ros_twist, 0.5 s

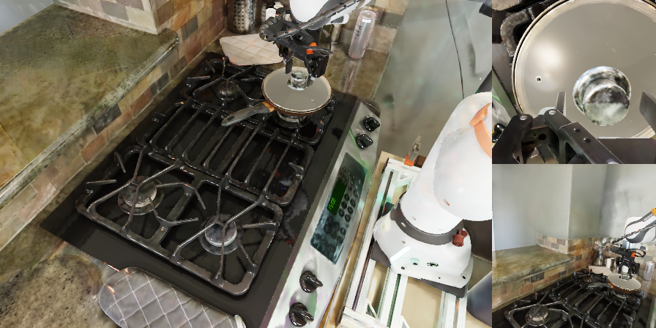R 389 -234 134, 0 0 -100, 94 -35 0, 75. Camera 189 482 685, 28 -55 -79, -89 -45 0

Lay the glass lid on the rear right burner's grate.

twist: {linear: {x: 0.000, y: 0.000, z: -0.002}, angular: {x: 0.00, y: 0.00, z: 0.00}}
gripper: {position: 0.035}
